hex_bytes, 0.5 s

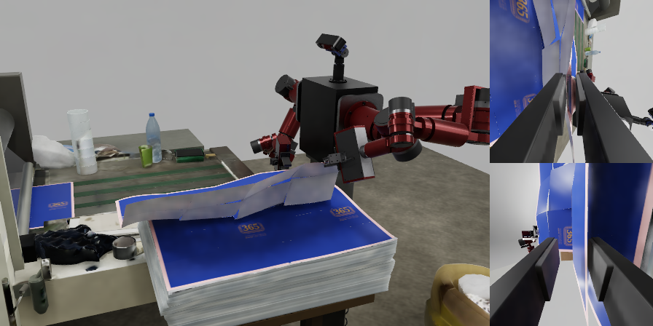R 161 627 1654, 10 12 -99, -4 99 11, 28. L 255 474 1309, -50 46 73, -16 -88 45, 8. Camera 911, 0 34 94, 100 0 0

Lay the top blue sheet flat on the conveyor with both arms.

8037F67FD7FB801800FFF800800800800801801FFF
